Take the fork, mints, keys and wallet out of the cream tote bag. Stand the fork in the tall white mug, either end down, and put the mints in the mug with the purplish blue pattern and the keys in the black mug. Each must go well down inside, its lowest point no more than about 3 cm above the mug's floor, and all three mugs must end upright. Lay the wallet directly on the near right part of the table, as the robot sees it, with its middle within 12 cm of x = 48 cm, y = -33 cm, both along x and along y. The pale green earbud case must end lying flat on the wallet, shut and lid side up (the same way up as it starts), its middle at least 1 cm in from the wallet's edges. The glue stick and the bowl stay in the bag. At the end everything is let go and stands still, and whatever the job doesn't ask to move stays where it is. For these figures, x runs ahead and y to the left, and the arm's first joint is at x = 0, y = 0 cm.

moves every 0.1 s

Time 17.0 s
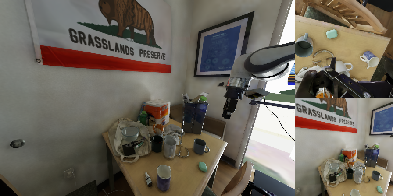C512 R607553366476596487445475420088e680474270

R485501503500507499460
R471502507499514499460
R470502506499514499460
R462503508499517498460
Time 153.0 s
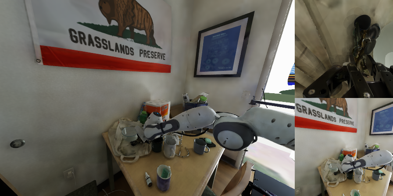C512 R481642430458588522435454561028e591551341

R498508504
R499507504
R499507504
R500507504
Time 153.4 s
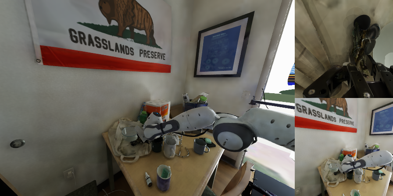C512 R481642430458588522435454561028e591552341

R500507504
R500507503
R500507503
R500507502
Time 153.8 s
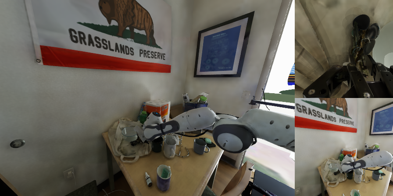C512 R480642430459588523435454561028e591553341

R500507502
R501507502
R501507502
R501507502
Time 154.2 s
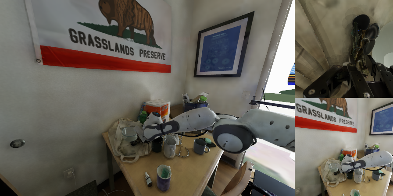C512 R480642431459588523435454561028e591553341

R501507502501501499473
R501507502501501499473
R501507502501501500476
R501507501500501500485
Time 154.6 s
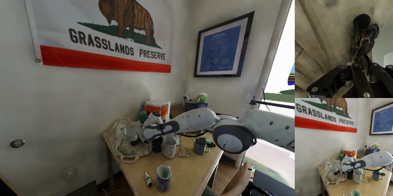C512 R480642431459588523435454561015e591553341

R501507501500501500485
R501507501500501500485
R501507501
R501507501
R501507501
R501507501
R501507501
R501507501
R501507501
R501507501
R501507501
R501507501
R501507501
R501507501
R502502500
R502496499
R504491494
R505486490
R507480485
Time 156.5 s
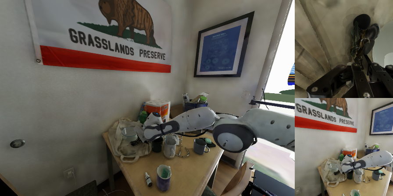C512 R481642430459588524436454561015e591551340

R508475480
R507475484
R506476489
R505479493
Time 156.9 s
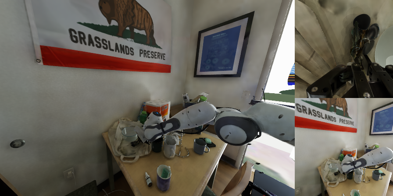C512 R482640426460589523435455561015e590543339

R503482497
R501484498
R500485499
R500487499
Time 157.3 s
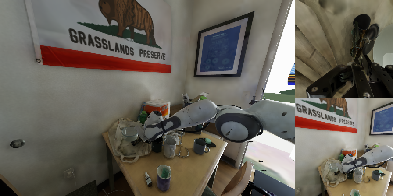C512 R483637426460588524435454561015e591540339

R500491498
R500496497
R499500498
R498502498
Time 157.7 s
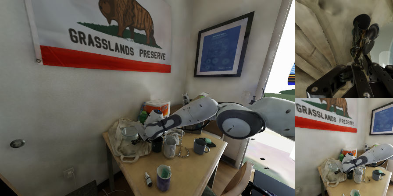C512 R483635426460588524436454561015e591537339

R498503500
R498502501
R498501501
R498501502
R498501502
R498501502
R498501502
R498501502
R498501502
R498501502
R498501502
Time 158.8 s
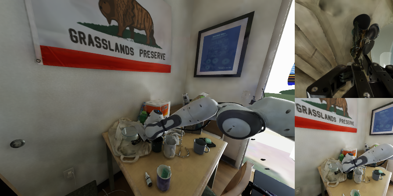C512 R483636425459588524436454562015e591537339

R498501502
hold
hold
hold
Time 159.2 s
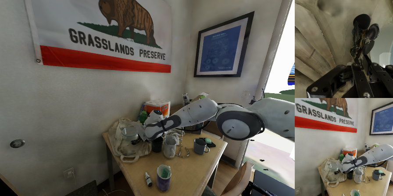C512 R482636426459588524436454562015e591538339

hold
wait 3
R502487491
R502475483
R506463480501499496490
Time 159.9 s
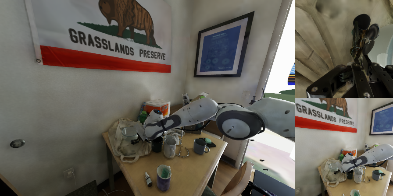C512 R481634425458588524436453561015e591536338

R512455477503499493490
R522453480506500486490
R531455484509501479490
R538457489511502475490
